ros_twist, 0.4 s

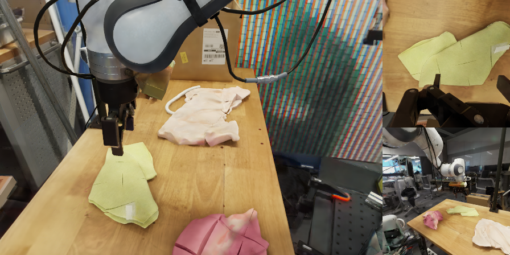R 634 180 138, 2 -1 -100, -41 91 -1, 84. Camera 296 519 496, 37 -74 -56, -88 -47 4

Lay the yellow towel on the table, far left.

twist: {linear: {x: 0.026, y: -0.005, z: -0.002}, angular: {x: 0.00, y: 0.00, z: 0.01}}
gripper: {position: 0.084}
